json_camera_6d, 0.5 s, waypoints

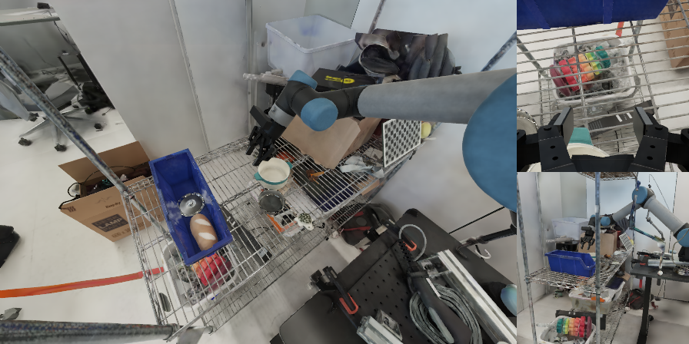R -19 -55 662, -52 71 48, -43 -70 57, 52. Camera 597, 2 -65 -76
{"arm": {"position": [-0.019, -0.055, 0.662], "rotation": [-0.739, -0.090, -0.668, -0.431, -0.699, 0.571], "gripper": 0.052}}

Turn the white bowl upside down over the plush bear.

{"arm": {"position": [0.159, -0.060, 0.730], "rotation": [-0.728, -0.106, -0.678, -0.437, -0.690, 0.577], "gripper": 0.052}}
